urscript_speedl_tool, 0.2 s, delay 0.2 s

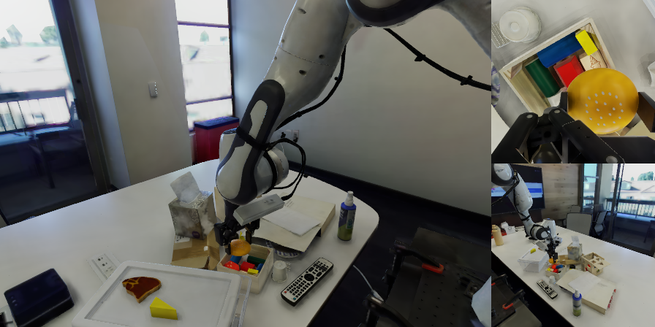R -34 507 632, -1 100 -1, -80 -1 -61, 69. Camera 629, -1 37 93, 100 3 0

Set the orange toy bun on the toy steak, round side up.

speedl(in_tool([-0.014, 0.088, -0.026, -0.02, 0.00, -0.07]), a=5)
rq_move(169)
